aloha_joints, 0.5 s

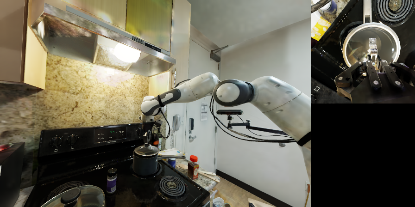R joints -5 41 -8 -73 6 113 -31, 726 -130 229, -1 1 -100, -32 95 2, 18. Camera 339 505 520, 46 -89 1, -89 -46 5
[-0.090, 0.716, -0.131, -1.277, 0.109, 1.977, -0.540, 0.21]

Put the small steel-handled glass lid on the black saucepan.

[-0.083, 0.753, -0.134, -1.259, 0.101, 2.019, -0.530, 0.00]
